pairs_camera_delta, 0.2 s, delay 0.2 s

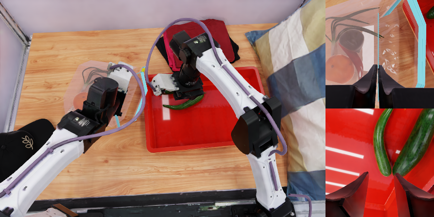R 92 -55 858, -18 47 86, -34 -85 39, 38. L -148 -39 782, 11 -49 86, 93 35 8, 1. Camera 866, 0 -40 -92

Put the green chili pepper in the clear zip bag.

R: position x=+1 y=+19 z=+28 rotation rx=-0.1 ry=-0.2 rz=+0.2 grip=-1 | L: position x=+0 y=+0 z=+0 rotation rx=+0.0 ry=-0.1 rz=-0.1 grip=-1
